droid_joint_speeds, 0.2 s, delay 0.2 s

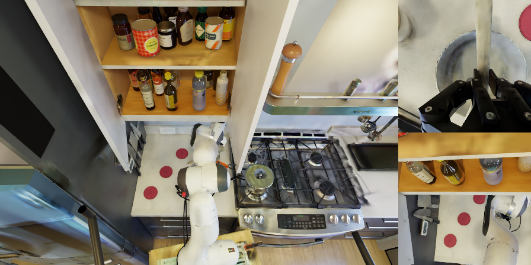R joints -1 36 -16 -95 26 120 40, 636 -122 108, -8 23 -97, 94 33 0, 19. Camera -122 61 1407, 59 -11 -80, -18 -98 0

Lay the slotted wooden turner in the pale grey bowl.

[-0.01, 0.06, 0.00, 0.02, 0.02, 0.01, -0.02, 1.00]
